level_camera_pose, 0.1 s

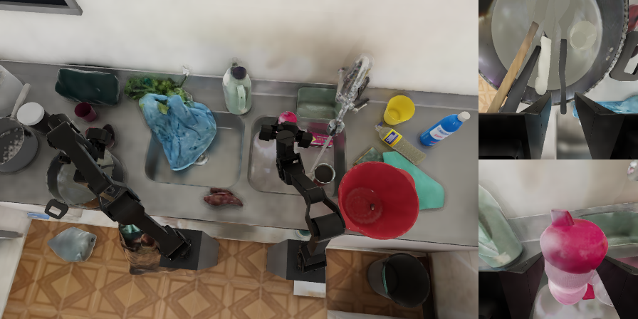R 168 986 486, 11 36 93, 98 10 -16, 56. L -493 947 319, -8 100 1, 10 0 100, 30. Camera 1240, -1 94 33, 100 1 0
R542747372511536593598510484056 L377737330492600501510500600030

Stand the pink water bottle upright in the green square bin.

R543731378515534593597515479015
